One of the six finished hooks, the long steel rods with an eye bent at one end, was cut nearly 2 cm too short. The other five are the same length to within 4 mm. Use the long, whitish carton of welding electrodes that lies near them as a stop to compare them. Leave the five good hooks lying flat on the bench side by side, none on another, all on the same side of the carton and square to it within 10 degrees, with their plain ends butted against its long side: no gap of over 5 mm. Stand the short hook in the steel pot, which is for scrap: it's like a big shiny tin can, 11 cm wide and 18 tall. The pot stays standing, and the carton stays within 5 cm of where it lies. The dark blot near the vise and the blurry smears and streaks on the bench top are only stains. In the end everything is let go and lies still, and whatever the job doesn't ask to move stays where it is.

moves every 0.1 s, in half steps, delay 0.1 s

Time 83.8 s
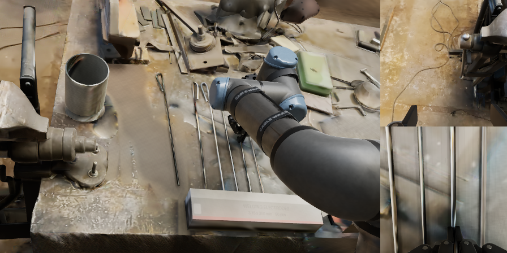C547 R587720442500600500600500509006 L388629322489588547598501521088

hold
R498500498502500500521
R498500500502500500521
R498500500502500500521
R498500500502500500521
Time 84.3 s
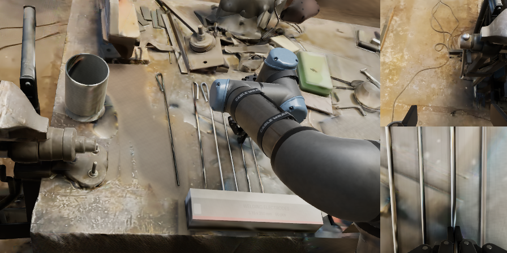C547 R587721442500600501600500509008 L388629322489588547598501521088

R500500500500500500516
hold
hold
hold
hold
hold
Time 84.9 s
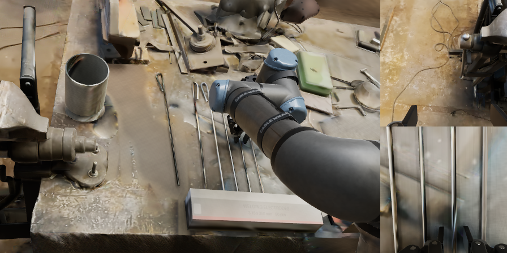C547 R587721442500600501600500509026 L388629322489588547598501521088

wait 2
R500490500
R500478500
R500478500
R492468501
R486464503
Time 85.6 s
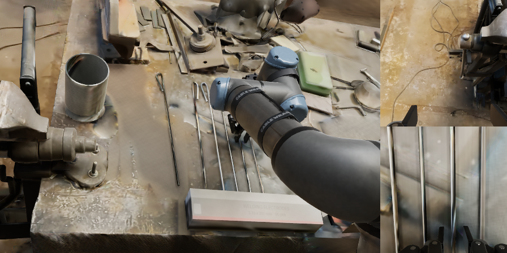C547 R587719442500600500600500509026 L388629322489588547598501521088

R480460504
R476458504
R480466504
R486476501
R492484501
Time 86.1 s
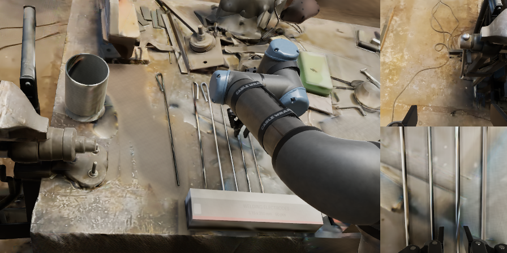C547 R585714442500600500600500509026 L388629322489588547598501521088

R494490501
R496494500
R496494500
R498496500
hold
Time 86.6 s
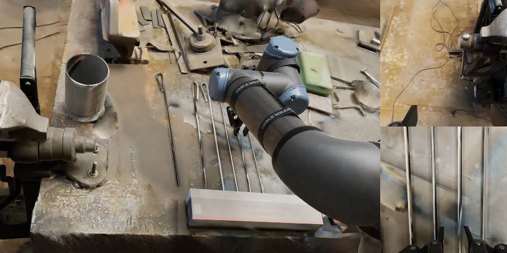C547 R584713442500600501600500509026 L388629322489588547598501521088

hold
hold
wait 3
R442502518500498500500
R308502550498492500500
R171504568498488500500
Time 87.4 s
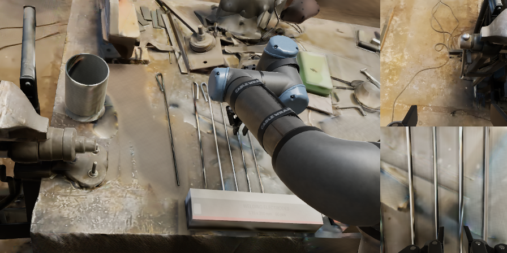C547 R582712443500600501600500509026 L388629322489588547598501521088

R199504559498490500500
R265504538498492498500
R293504521498494498500
R362504510
R406504506
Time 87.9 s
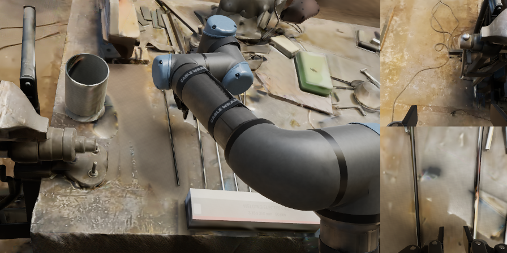C547 R544713450500600500599500513026 L388629322489588547598501521088

R446504504
R474504501
R490502501
hold
R508500501
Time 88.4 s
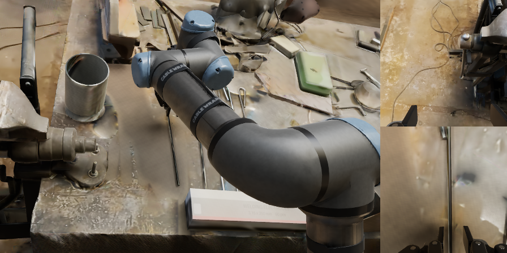C547 R534713451500600500599500514026 L388629322489588547598501521088

R512500501
R512500501
R510500499
R506500499
hold
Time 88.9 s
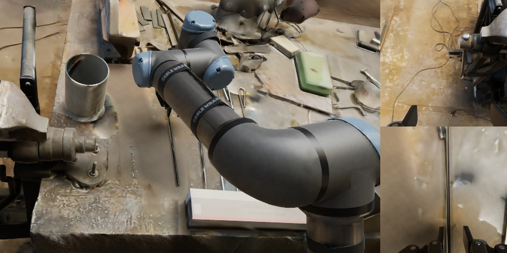C547 R535713451500600499599500514026 L388629322489588547598501521088

hold
R498496500
R498498500
hold
hold
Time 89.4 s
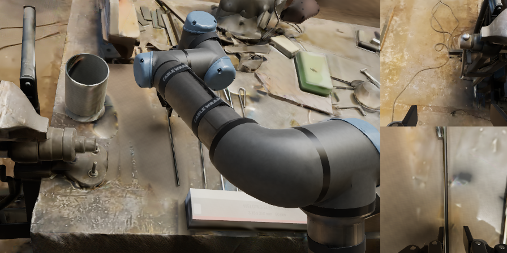C547 R535713451500600500599500514026 L388629322489588547598501521088

hold
R492510501
R488522501
R484532502
R486536501
R490538501
R494536501
R498532500
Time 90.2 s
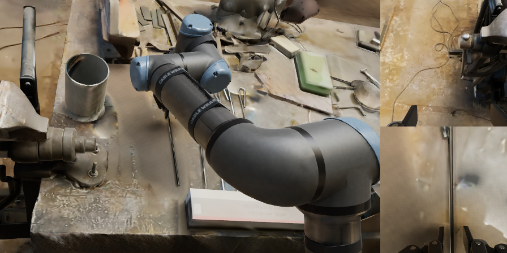C547 R533716451500600500599500514026 L388629322489588547598501521088

R498528498
R500524498
R500520498
R500516498
R500512500
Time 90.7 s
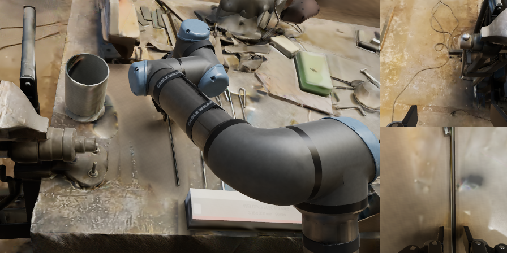C547 R533720451500600500599500514026 L388629322489588547598501521088

R500510500
R502508500
R502506500
R500504500
R500502500500500500474
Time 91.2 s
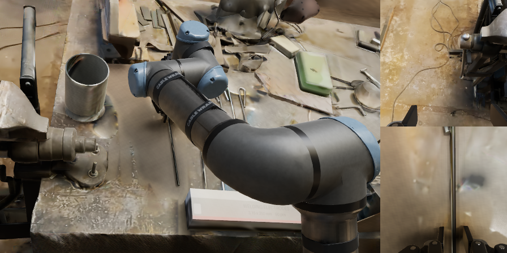C547 R533721451500600500599500514026 L388629322489588547598501521088

R500500500500500500474
R500500500500500500474
hold
R500500500500500500483
R500500500500500500495
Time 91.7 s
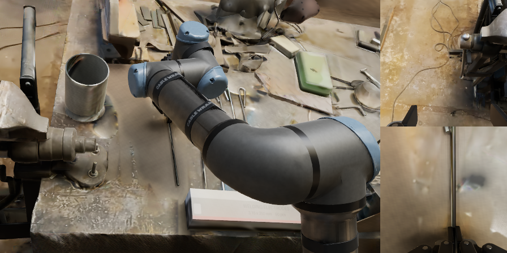C547 R533721451500600500599500514006 L388629322489588547598501521088

R500500500500500500495
R500500500500500500495
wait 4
R500488500
R500474500
R500474500
R500464498506502501495
R500456498510502503495
R502452496516504502495
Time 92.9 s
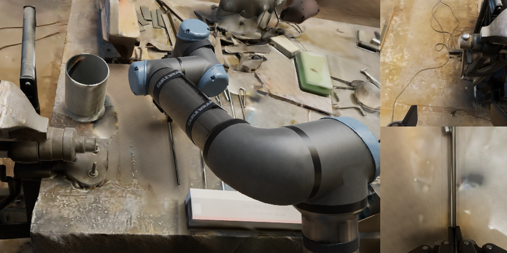C547 R533719451500600500599500514006 L388629322489588547598501521088

R501450494518506502495
R501448494520506502495
R501454494518506502495
R501454494518506502495
R501454494518506502495
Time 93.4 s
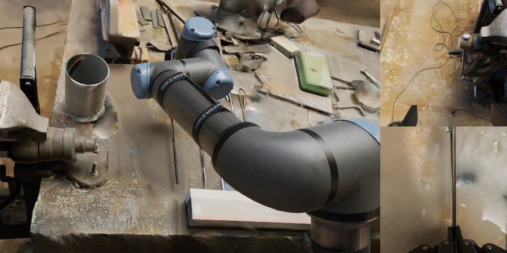C547 R533712450499600508599500511006 L388629322489588547598501521088

R501450494518508502495
R501448494520508502495
R501446494520508502495
R499454494518506502495
R500466496512504501495
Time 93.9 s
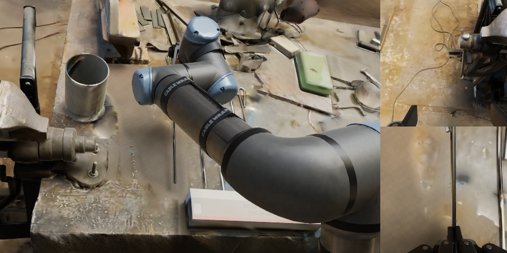C547 R533706449499598518600500508006 L388629322489588547598501521088

R500478498508502501495
R500486500
R500492500
R500494500
R500494500
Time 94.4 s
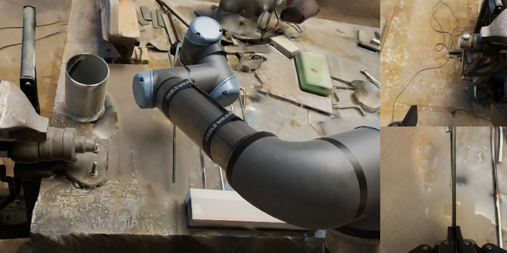C547 R534703449499598522600500506006 L388629322489588547598501521088

hold
hold
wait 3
R464468524510494503495
R375376573537476512495
R253238622575452524495
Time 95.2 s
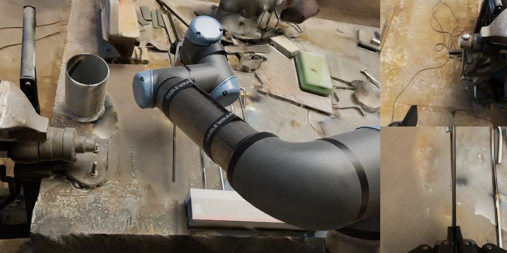C547 R532701450498597524600500507006 L388629322489588547598501521088

R270254610571454523495
R317298581556464518495
R262206567577454526495
R315266543558464520495
R354310531548472517495
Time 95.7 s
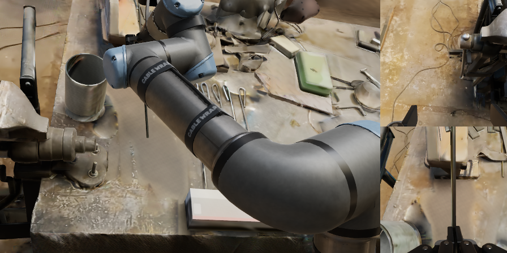C547 R501668464480584551596505529006 L388629322489588547598501521088

R302216510569462525495
R345274502554470519495
R377316499544476516495
R353260477554472521495
R391316477542480516495
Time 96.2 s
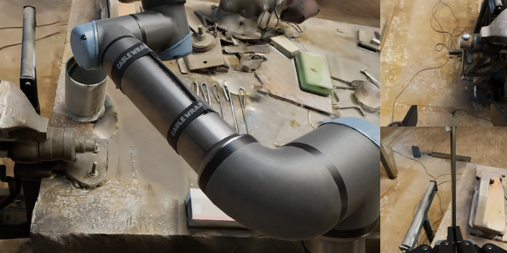C547 R478636467463564567589504545006 L388629322489588547598501521088

R390306469544480518495
R425360474531486513495
R452406481521490508495
R473446489513494505495
R487472495506498503495
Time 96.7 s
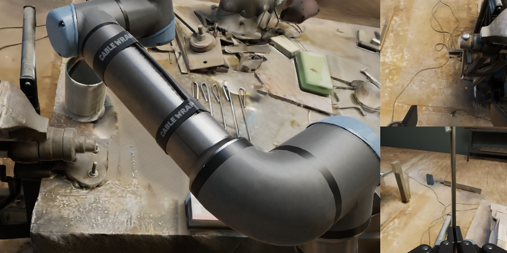C547 R462610463452546574584500554006 L388629322489588547598501521088

R494486499
R496492498
R498496500
hold
hold
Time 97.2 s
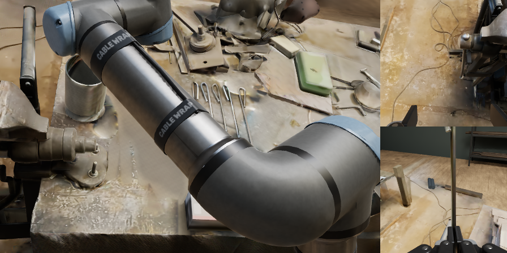C547 R461607463451544575584500555006 L388629322489588547598501521088

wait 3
R498512500500496498495
R490538503498488496495
R478578502498474496495
R466624502495458494495
R461664496495444494495
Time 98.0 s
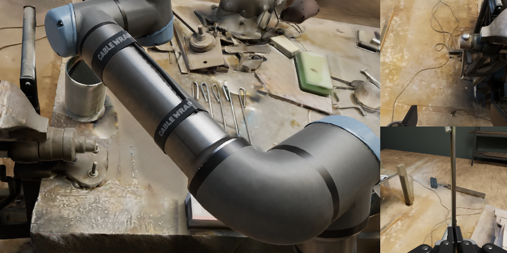C547 R460610463448545573581500559006 L388629322489588547598501521088

R462692486498434496495
R469706473498426500495
R482708460500422504495
R495696448503424508495
R508674443505430510495
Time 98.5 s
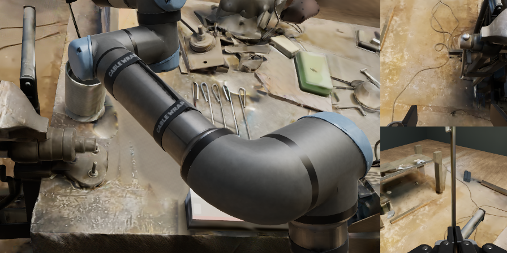C547 R454638461427546550557500582006 L388629322489588547598501521088

R514644444505442510495
R517606454505456510495
R513570467503472506495
R510542479500482504495
R505524489500490502495
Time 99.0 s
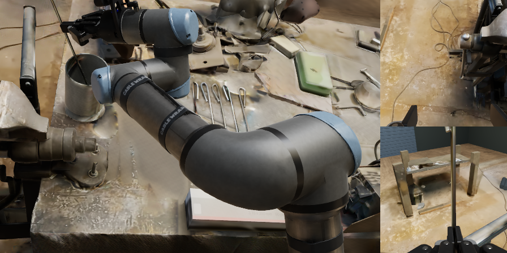C547 R456657454414542529532500595006 L388629322489588547598501521088

R503514494
R502510498
R502506498
R500506500
R500504500
